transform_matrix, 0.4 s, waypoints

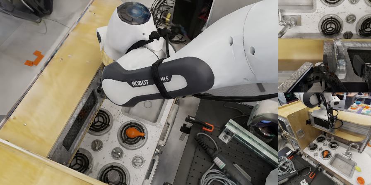R 644 -27 365, 26 2 -96, -6 100 1, 50. Camera 377 313 1044, 21 -45 -87, -91 -42 0
matrix: -0.963 -0.059 0.264 0.644 -0.054 0.998 0.025 -0.027 -0.265 0.010 -0.964 0.365; gripper: 0.050

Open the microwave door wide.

matrix: -0.970 -0.044 0.240 0.651 -0.043 0.999 0.009 -0.026 -0.240 -0.002 -0.971 0.360
